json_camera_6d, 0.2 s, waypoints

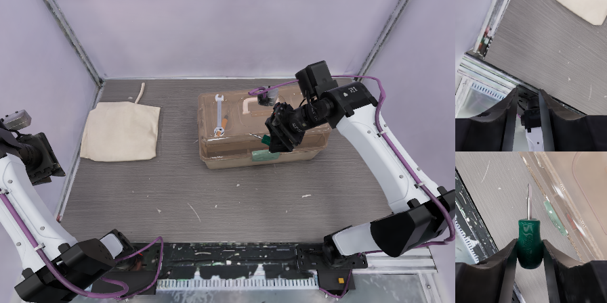R 126 -23 709, -62 25 75, 42 -70 58, 34. L -432 56 649, -22 10 97, 86 -44 24, 30. Camera 864, -1 -49 -87
{"right": {"position": [0.126, -0.023, 0.709], "rotation": [-0.664, -0.674, -0.324, 0.424, -0.695, 0.581], "gripper": 0.034}, "left": {"position": [-0.432, 0.056, 0.649], "rotation": [-0.455, -0.890, -0.007, 0.864, -0.443, 0.239], "gripper": 0.030}}

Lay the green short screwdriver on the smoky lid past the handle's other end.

{"right": {"position": [0.183, -0.086, 0.701], "rotation": [-0.598, -0.752, -0.277, 0.595, -0.649, 0.474], "gripper": 0.000}, "left": {"position": [-0.432, 0.055, 0.649], "rotation": [-0.455, -0.890, -0.008, 0.864, -0.443, 0.239], "gripper": 0.029}}
